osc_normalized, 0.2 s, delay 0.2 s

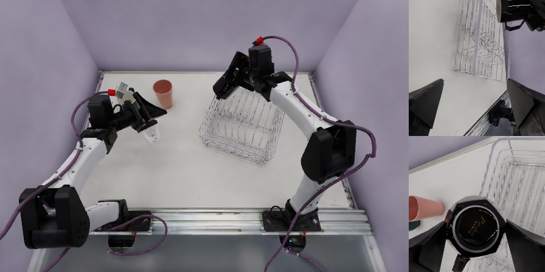R 492 -106 240, 81 25 -53, -5 -88 -48, 75. L 329 180 214, 66 -67 -34, -11 -53 84, 87. Camera -111 12 855, 49 0 -87, 0 -100 0

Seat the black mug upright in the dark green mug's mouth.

[-0.098, 0.087, 0.005, 0.210, 0.022, 0.009, 0.23, 0.020, -0.075, 0.080, -0.198, 0.064, 0.060, -1.00]
